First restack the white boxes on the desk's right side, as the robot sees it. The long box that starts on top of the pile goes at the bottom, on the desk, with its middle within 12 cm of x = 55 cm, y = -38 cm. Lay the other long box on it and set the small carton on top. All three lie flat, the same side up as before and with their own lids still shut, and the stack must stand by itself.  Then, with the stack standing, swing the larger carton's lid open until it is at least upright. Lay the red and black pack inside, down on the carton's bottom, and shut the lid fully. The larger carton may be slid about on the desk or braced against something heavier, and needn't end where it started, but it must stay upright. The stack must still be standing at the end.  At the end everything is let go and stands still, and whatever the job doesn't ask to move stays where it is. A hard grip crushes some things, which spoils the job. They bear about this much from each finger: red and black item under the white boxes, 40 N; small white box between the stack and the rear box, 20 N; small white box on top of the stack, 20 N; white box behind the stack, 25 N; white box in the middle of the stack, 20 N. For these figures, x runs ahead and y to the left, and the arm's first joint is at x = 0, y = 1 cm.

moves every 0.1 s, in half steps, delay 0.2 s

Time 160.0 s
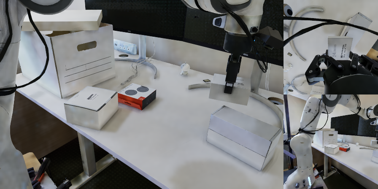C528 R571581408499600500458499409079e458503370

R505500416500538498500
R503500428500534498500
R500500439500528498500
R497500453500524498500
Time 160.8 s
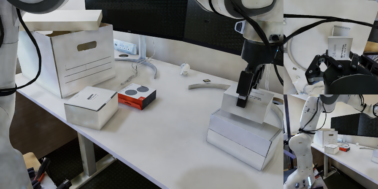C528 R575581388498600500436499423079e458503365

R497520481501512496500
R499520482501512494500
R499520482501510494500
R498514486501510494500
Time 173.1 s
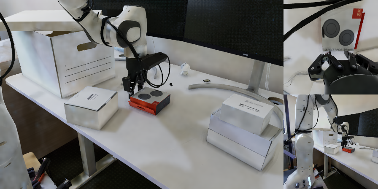C528 R498615459500600498443499418059e434495375

R522504487504494501500
R525504486504494501500
R525504486504494501500
R524504488504494501500
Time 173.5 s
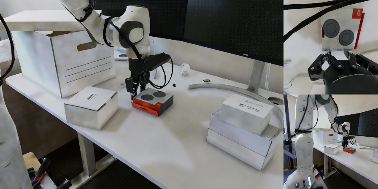C528 R500615457500600498444499417059e434495374

R524504488504494501500
R519504493504494501500
R515504496504494501500
R512504500504494501500
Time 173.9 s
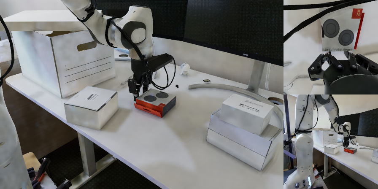C528 R503615455500600498444499417059e435495374

R510504500504494501500
R510504500504494501500
R508506501
R504506501
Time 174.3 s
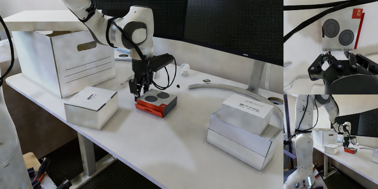C528 R504615455500600499445499417059e435495374

R500504502
R498502502
hold
hold
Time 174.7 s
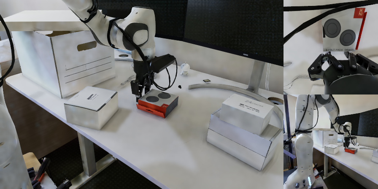C528 R505616455500600500446500416059e436495374

hold
hold
R489454504
R482410511
R466382495494516499529
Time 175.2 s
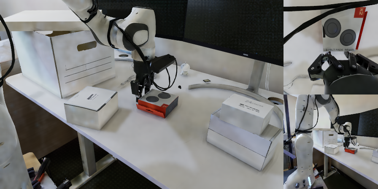C528 R505616455500600500446500416059e435495374

R451372476490528498529
R434392455486542496527
R426414442485550496517
R439448450486540496508
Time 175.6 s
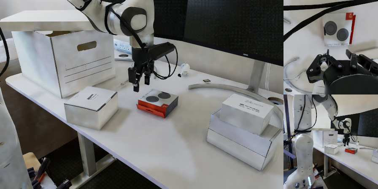C528 R503602455500600499441500419076e430493370

R435472439485542496500
R430488428483546495500
R441496438485538496500
R436496433485540494500
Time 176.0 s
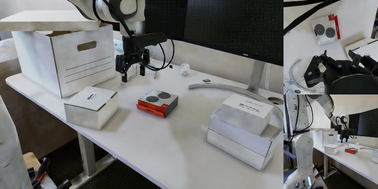C528 R495593450500600495426497433088e422491364

R431494426483546493500
R439494436485540494500
R434492431485542492500
R429492424483546491500
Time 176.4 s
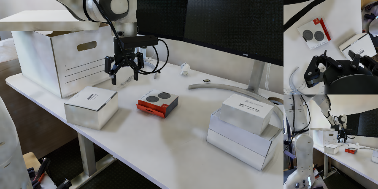C528 R487594442499599489415493448088e416490360

R440494434487538492500
R436494431485542492500
R431494424485548492500
R441494436487540494500
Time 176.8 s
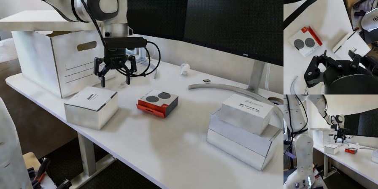C528 R479594435498599484407493463088e409491356

R438494431485542494500
R433494425485548492500
R446494435485540492500
R442494430485542492500
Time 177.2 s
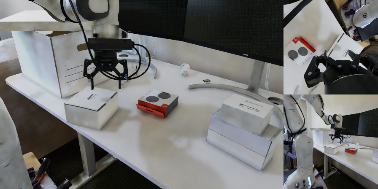C528 R471593428496598480402492481088e403491351

R435494423483548491500
R448494433485540492500
R448494433485540490500
R450494435485540490500e446522459
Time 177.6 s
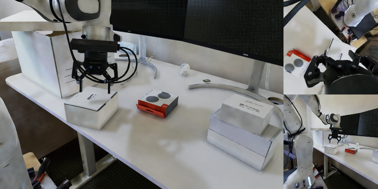C528 R462593420492597476400492500088e396493347

R450496435485540492500e449522462
R460496447487532492500
R463500454489528492500
R466500460489526492500
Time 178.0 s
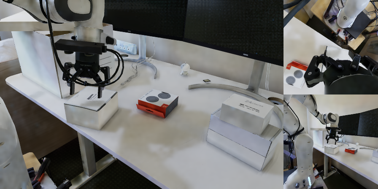C528 R456593414490596473401494516088e390495343

R467502462489524494500
R469502465489522494500
R473502467491520494500
R475502468491518493500
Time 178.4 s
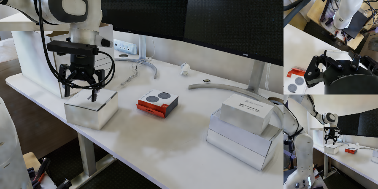C528 R453593410488595472403495525088e387497341

R475500468489518492500
R475500468489518494500
R478500472491514494500
R483498477491512494500
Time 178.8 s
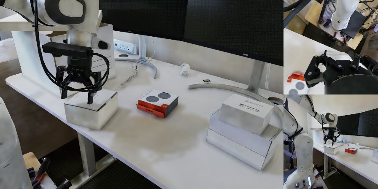C528 R450594408487595471405496531088e385498339

R487498480493510495500
R489498482493510495500
R491498482493508495500
R491498482493508495500
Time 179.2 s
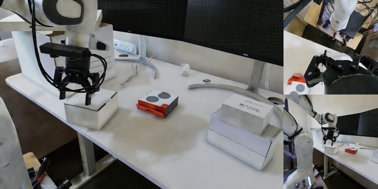C528 R449594407487595471406497533088e384498339

R492496485493506495500
R496496489495504495500
R499498492
R503500494
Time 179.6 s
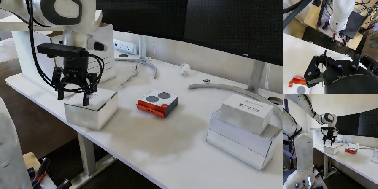C528 R448594406487594469407499536088e383499338

R505500497
R504500499
R506500499
R504500501
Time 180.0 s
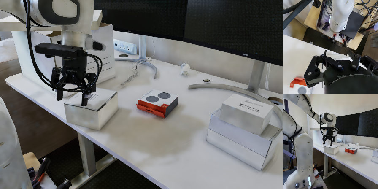C528 R447594405488594469407500537088e382500337

hold
hold
hold
R502524502
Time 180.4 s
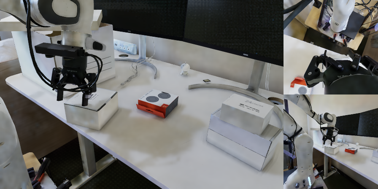C528 R448594405488594468407501537088e382499338

R502550502
R503572505
R503588507
R505574519
R507556532
R505532547504510501500
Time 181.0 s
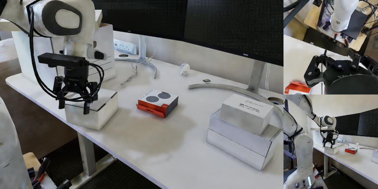C528 R448603404488594467407501536088e384498340

R505518558504518501500
R503508567504524503500
R504502574506528503500
R506502576506530503500
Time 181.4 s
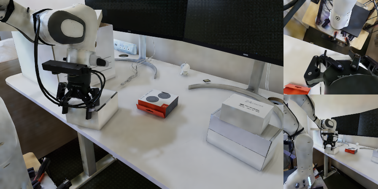C528 R449608408488594467408502539088e389495344

R506502576506530503500
R510504575504530503500
R512504575504528503500
R517504574505522505500
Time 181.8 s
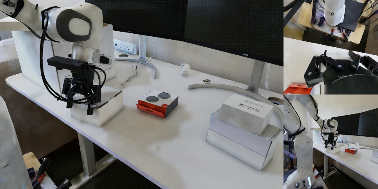C528 R449608415484594469414502551088e394493350

R521504572505518505500
R518504555505512505500
R511504542506508503500
R502460523504506503500
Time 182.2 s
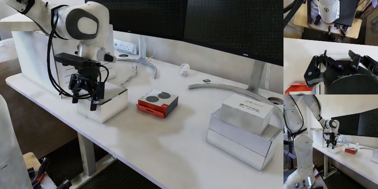C528 R451608423481594471419502559088e400492355

R496416510504504501500
R506402527508494499500
R517406547514486498500
R530436568518474501500
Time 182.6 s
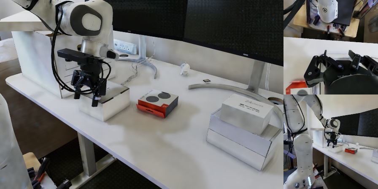C528 R452604425480593471420501560088e402491357

R538464577520466503500
R537486571515468504500
R544498580518466503500
R548504591518462503500
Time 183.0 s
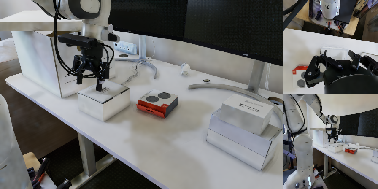C528 R456594433485596476414499551088e401492356

R543504584516464503500
R543502588518464503500
R543500588518464501500
R541500586518466501500
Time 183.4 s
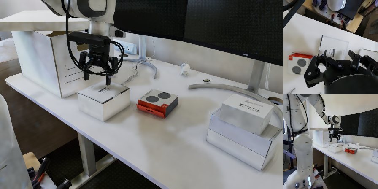C528 R462594443488597481407496538088e408491360

R530500566514474500500
R525500557512476502500
R524498552510478500500
R522498550510478500500
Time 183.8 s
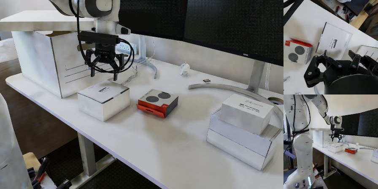C528 R467594453490599486403494525088e414491364

R521498546510480500500
R520498542510482500500
R518498537508484499500
R517498535508486499500
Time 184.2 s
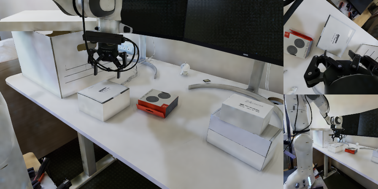C528 R469594457491599489402493517088e417491366

R517498535508486499500
R515498535508486499500
R513498530508488501500
R510498524506490501500
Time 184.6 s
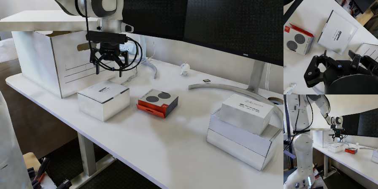C528 R471594460492599490401493513088e419491368

R509498520506492501500
R507498517506494501500
R508498515504494499500
R508496515504494499500
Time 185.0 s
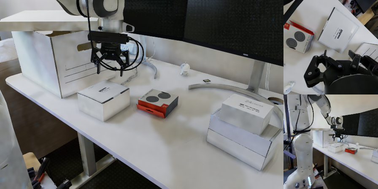C528 R471594462492599491401493511088e420492368

R506498513504494501500
R505498509
R501500504
hold
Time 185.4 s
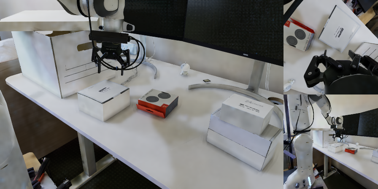C528 R472594463492599492401493509088e420492369

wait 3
R495516491
R494530485500498500500
R493536483
R493530483
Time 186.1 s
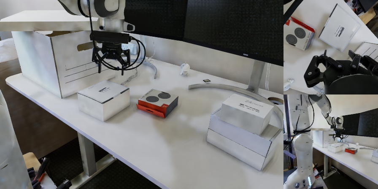C528 R472594464492599493401493508088e421492369

R494518485
R494520487
R496526487
R496526487
